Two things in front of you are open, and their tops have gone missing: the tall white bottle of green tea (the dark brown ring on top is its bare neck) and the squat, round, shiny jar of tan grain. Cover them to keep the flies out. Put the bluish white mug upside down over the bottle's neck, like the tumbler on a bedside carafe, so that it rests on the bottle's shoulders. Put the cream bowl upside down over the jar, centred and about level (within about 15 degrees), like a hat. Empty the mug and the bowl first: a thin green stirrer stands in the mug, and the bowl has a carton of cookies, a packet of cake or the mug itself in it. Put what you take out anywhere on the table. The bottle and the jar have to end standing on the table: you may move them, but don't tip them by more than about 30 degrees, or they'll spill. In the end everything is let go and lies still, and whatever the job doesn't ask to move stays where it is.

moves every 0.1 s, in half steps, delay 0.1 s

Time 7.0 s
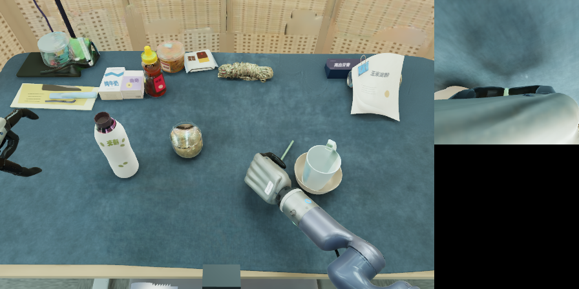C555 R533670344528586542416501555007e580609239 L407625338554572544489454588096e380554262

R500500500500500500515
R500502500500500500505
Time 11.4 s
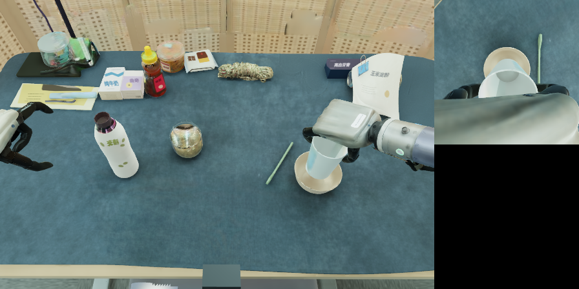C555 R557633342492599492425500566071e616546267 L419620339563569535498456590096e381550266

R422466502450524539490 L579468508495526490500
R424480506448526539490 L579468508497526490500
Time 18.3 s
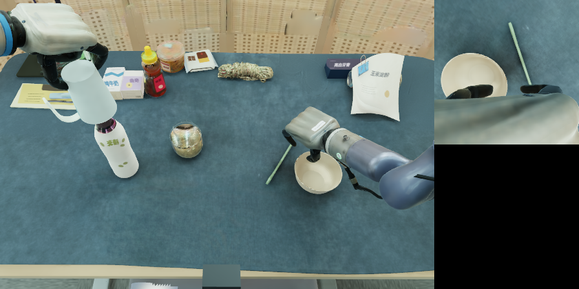C555 R552656353499600499440500580040e582551302 L439593354500600500568500573059e405501272

R504504500
hold
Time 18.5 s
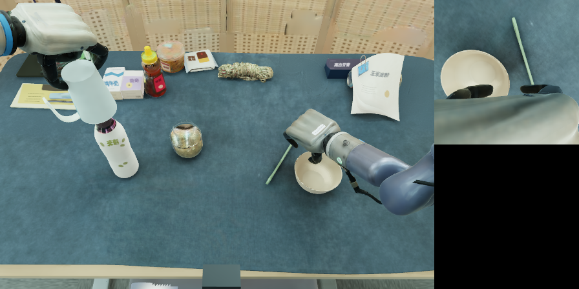C555 R552656353500600500440500580040e582551302 L439593354500600500568500573059e405501272

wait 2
R502514502 L500528500
R500528502 L502554498498500500490
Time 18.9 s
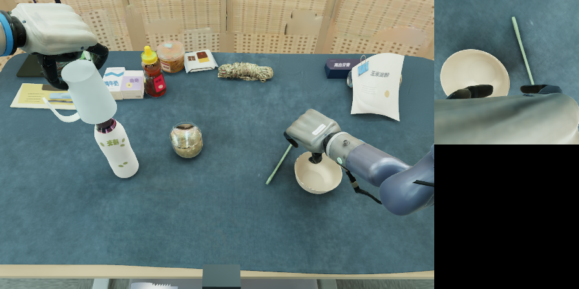C555 R553657353500600500440500580040e582553302 L438595355498600502569500572059e404502273

R500536498 L506574492494498496490
R500536496 L506576496
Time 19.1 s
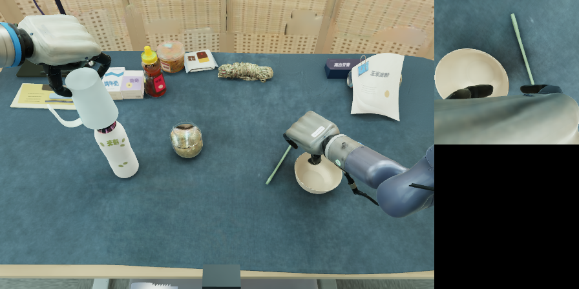C555 R553660353500600500440500580040e582556302 L438602354498600501569501573059e402506276

R500532498 L506564496
R500526498 L506546496
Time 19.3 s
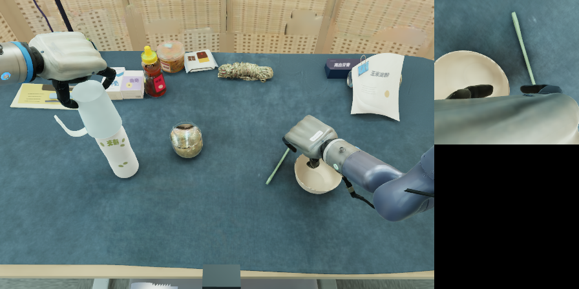C555 R553664353500600500440500580040e581559302 L438609354499600499569501573059e400510280

R500518498 L504534500
R500512498 L502532498
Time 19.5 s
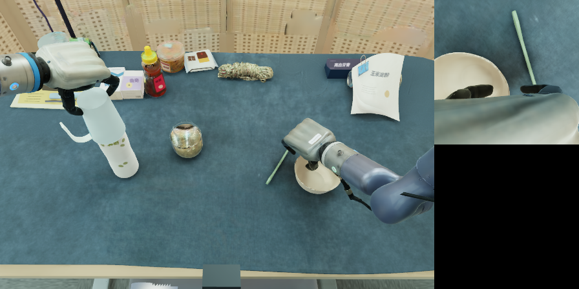C555 R553666353500600500440500580040e581561302 L439613354499600499569501573059e399513282

R500504500500500500464 L502518500498500500534
R500502500500500500464 L500506500498500500534
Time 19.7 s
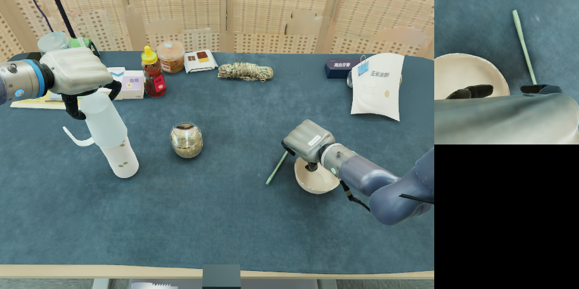C555 R553666353500600500440500580011e581561302 L439615354500600499568501573062e398515283

R500500500500500500494 L500500500500500500518
L502500498500500500505
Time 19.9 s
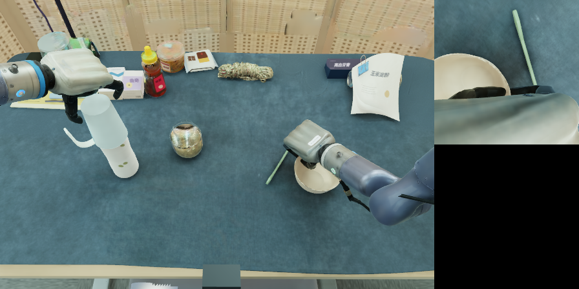C555 R553666353500600500440500580002e581561302 L439615354499600499568501573079e398515283

hold
hold
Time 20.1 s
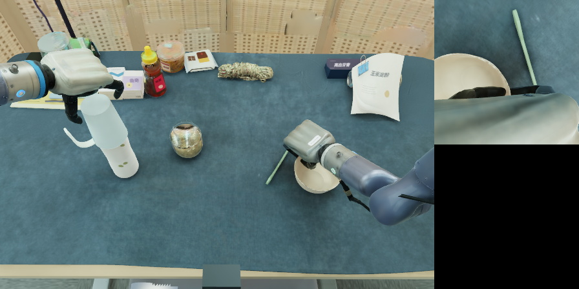C555 R553666353500600500440500580002e581561302 L439615354500600499568501573080e398515283

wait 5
R500472498 L500482500
R498446498498500502500 L500464500
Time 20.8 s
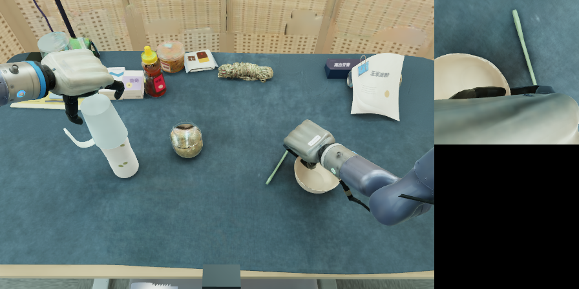C555 R553665352500600499440501580002e582559302 L439614353500600498568501574080e399514282

R480430503487508527500 L508452500502502498500
R464430502473516552500 L518452497502500494500
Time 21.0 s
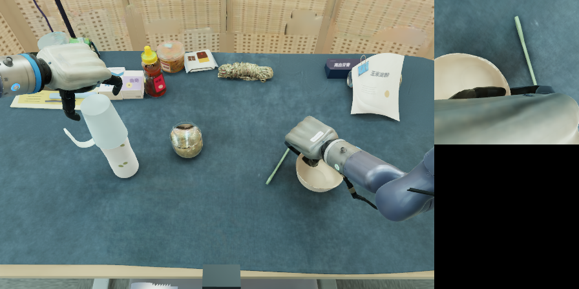C555 R550658352491599495443499582002e584553301 L440609353501600498568501574080e400511280

R462444498467516560500 L543470488499498482500
R464460496467518560500 L565488478498496472500
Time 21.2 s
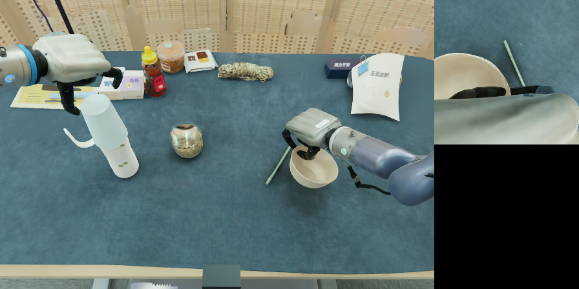C555 R545652351466593483449497586002e588549299 L443606353507600498567497574080e400510279

R464472494467518560500 L581508472496492462500
R460472496467516560500 L588518469494490458500
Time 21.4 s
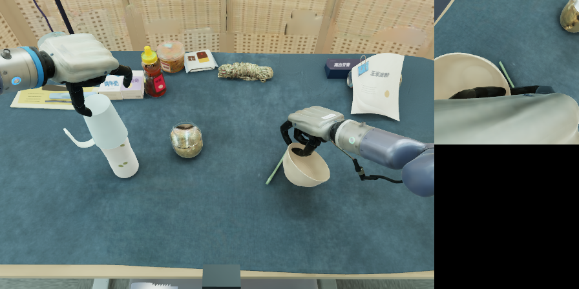C555 R541648350443579475457498590002e592549297 L451606350519598498565489575080e399512280

R462476496467516560500 L592522467494492458500
R458478492467516562500 L592522467494492458500
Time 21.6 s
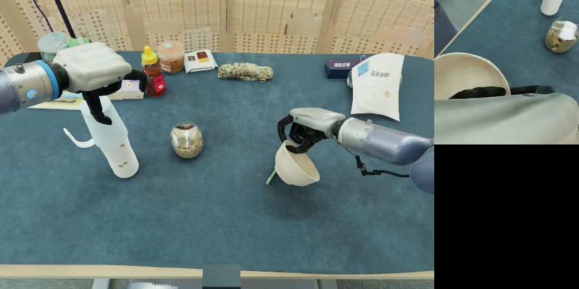C555 R537645350425559471464501593002e594553296 L460608347532595497561482577080e397518284

R455478490467516562500 L590524467494490458500
R453476491467516562500 L590524467494490458500
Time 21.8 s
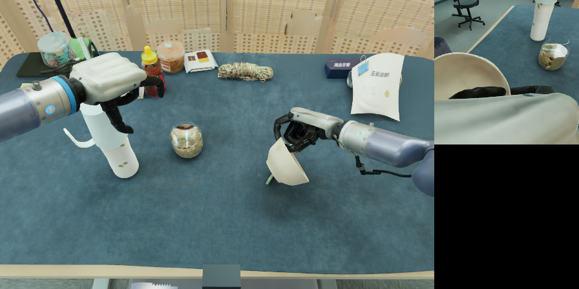C555 R532643349411536470470506595002e594558295 L469610344545589497555475579080e395528288

R453478489467516564500 L590524467492492458500
R453478487467518564500 L588524469494492458500
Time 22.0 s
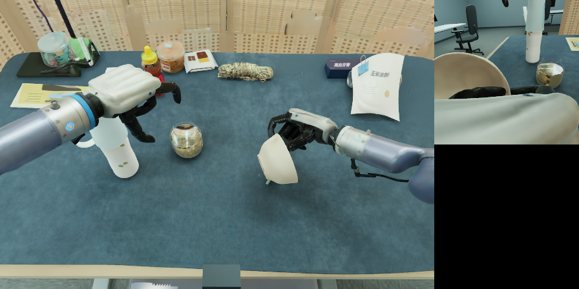C555 R527640348404510473475511596002e593565294 L478613340558582496549469582080e394539291

R451478487467518564500 L583522471494492460500
R451474491465518564500 L581520472494492462500
